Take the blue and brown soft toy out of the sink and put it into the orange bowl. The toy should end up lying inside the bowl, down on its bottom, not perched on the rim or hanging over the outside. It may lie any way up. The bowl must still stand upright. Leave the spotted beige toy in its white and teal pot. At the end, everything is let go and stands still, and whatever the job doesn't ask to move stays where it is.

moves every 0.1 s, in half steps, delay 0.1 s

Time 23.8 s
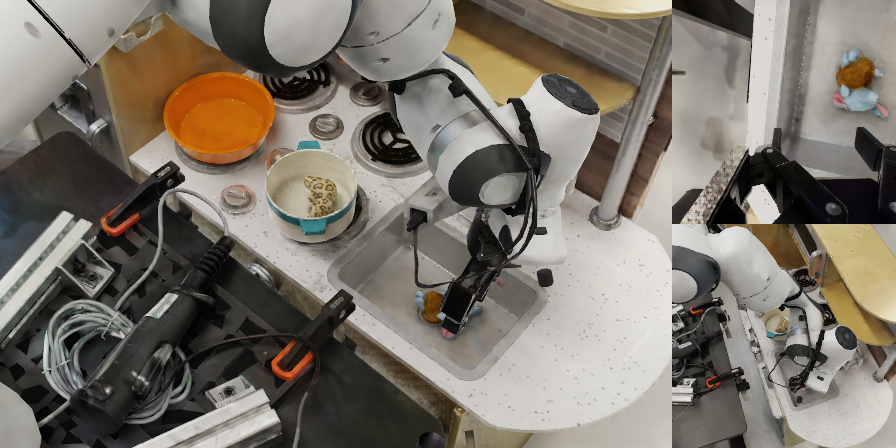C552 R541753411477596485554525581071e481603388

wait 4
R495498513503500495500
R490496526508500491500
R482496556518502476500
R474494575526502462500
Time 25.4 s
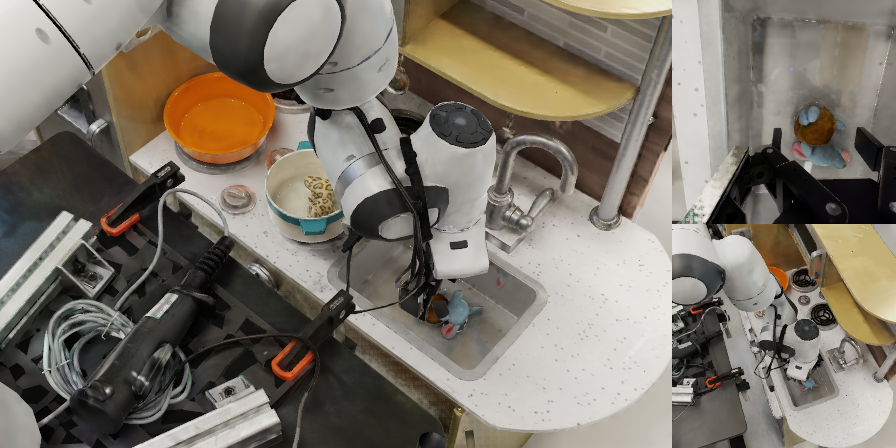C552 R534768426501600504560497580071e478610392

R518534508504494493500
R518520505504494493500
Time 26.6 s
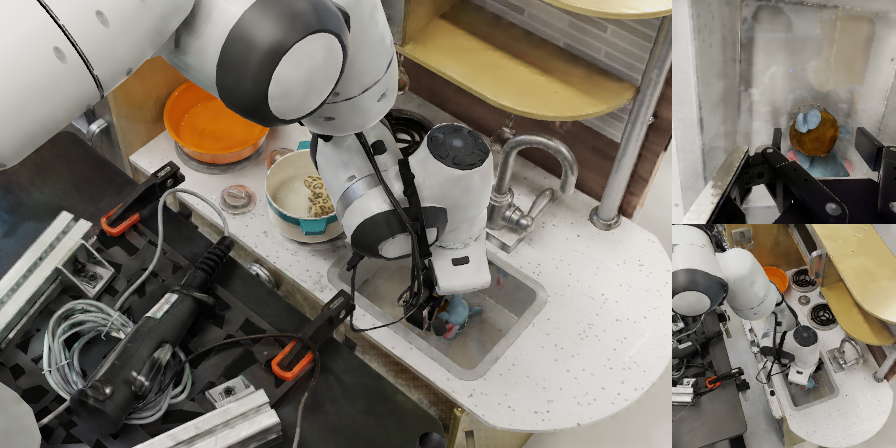C552 R537774427503600505558494581070e479617391

hold
hold
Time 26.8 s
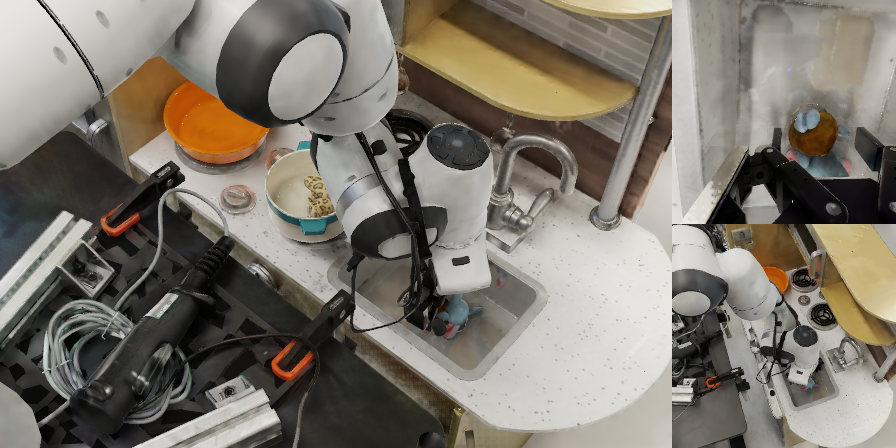C552 R537774427504600506557493582070e479617391

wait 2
R500500500500502500460
R500500500500502500460
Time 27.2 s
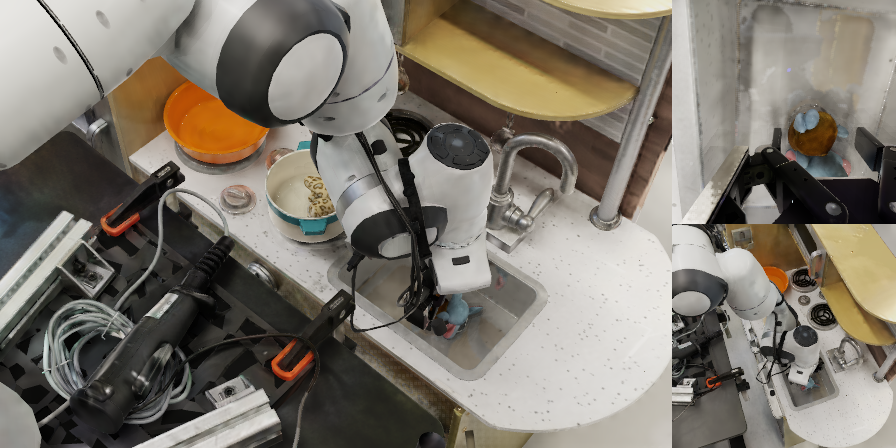C552 R537774427504600506557493582069e479617391

R500500500498500499460
R500500500498500499460
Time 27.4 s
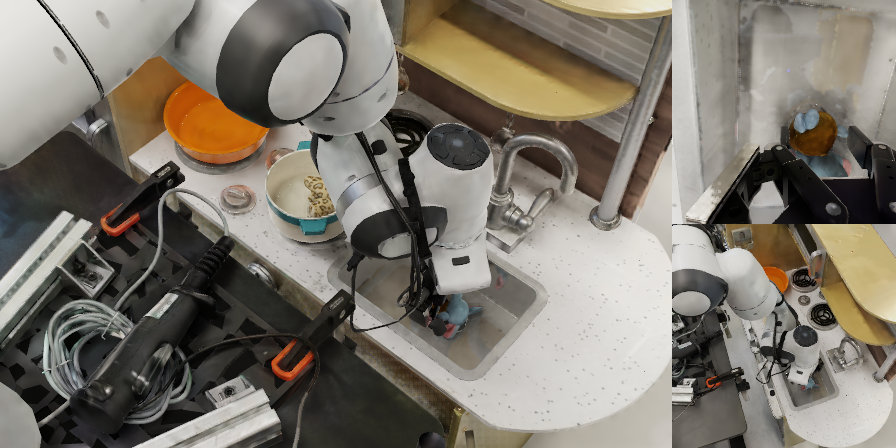C552 R537774427504600506558493581058e479617391

R500500500498500499460
R498500499498500499460
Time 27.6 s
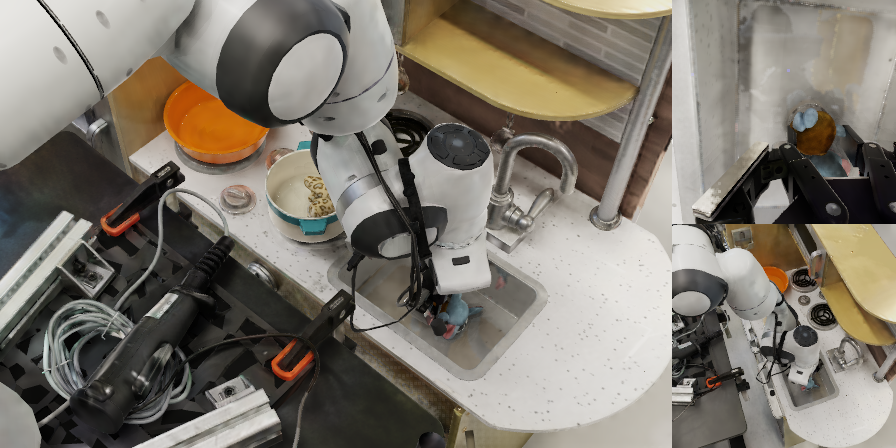C552 R537774427504600506558493581046e479617391

R498500499498500499460
R498500499498500499460
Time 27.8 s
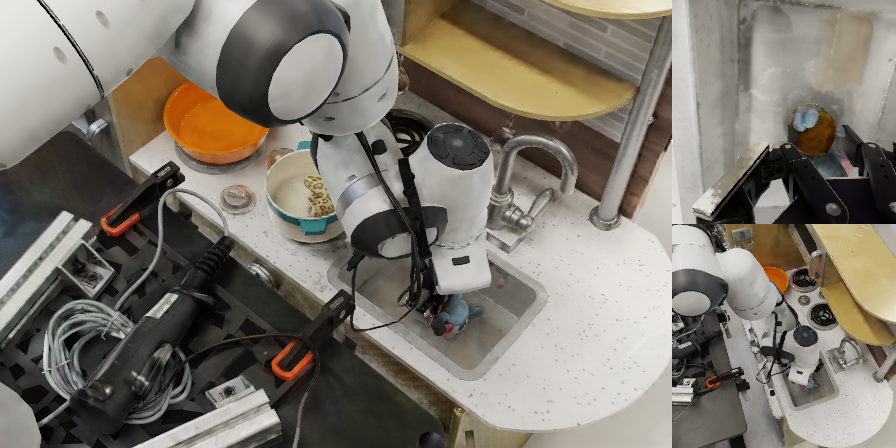C552 R537774427504600506558493581046e479617391

R498488499
R499478497
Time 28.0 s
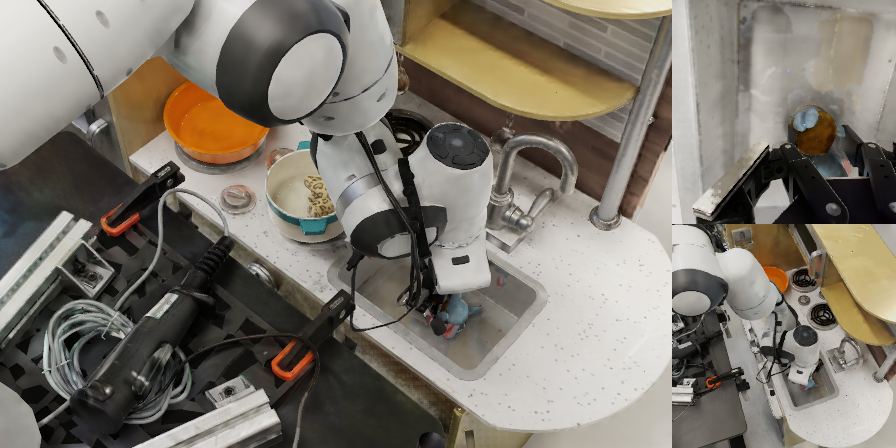C552 R537774427504600506557493582046e479617391

R498448495
R496418491
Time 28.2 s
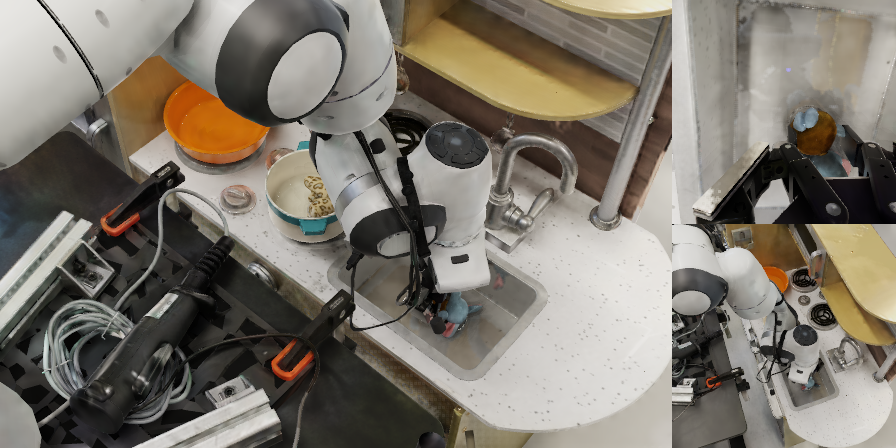C552 R537774428504600506557493582046e479616392

R489374487500500504490
R482340483502498508490
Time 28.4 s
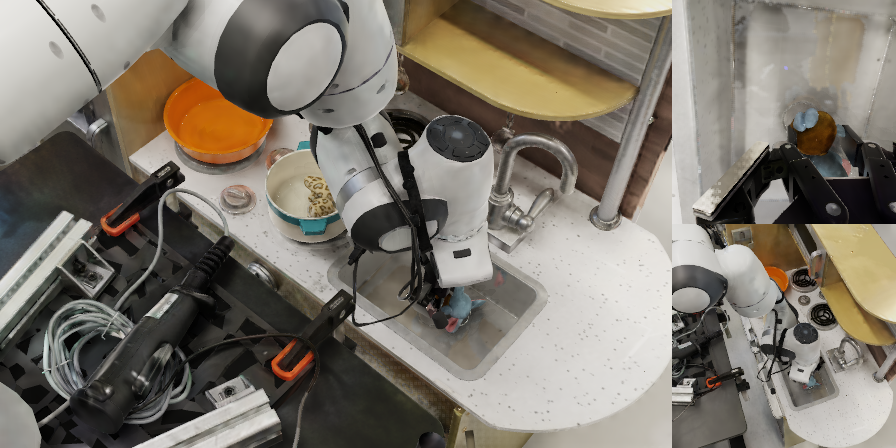C552 R538770428505600506557492582046e479613392

R464312487504496514490
R443296487506492517490
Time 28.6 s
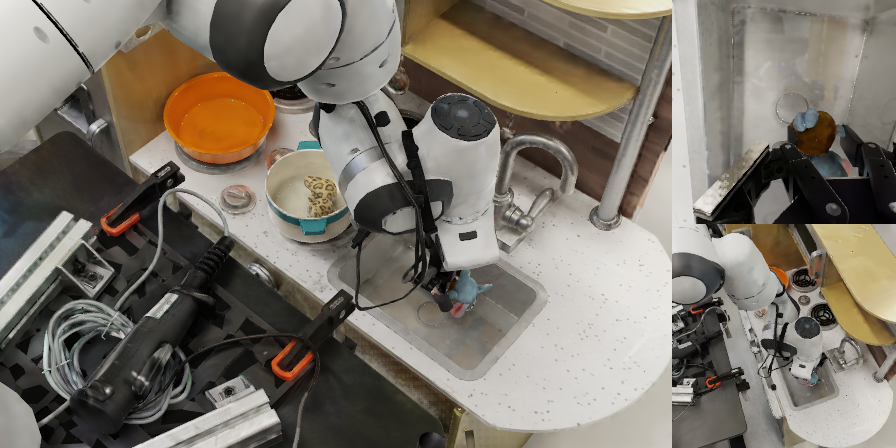C552 R539764429505600507557491581046e479608392

R409300502510490524490
R383310517510488526490
